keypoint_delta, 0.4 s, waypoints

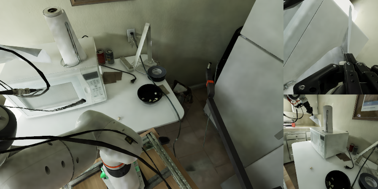R -653 357 600, -30 81 50, -69 -55 48, 2. Camera 862, 0 74 67, 100 0 0

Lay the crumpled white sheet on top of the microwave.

R467533556492469541504468537
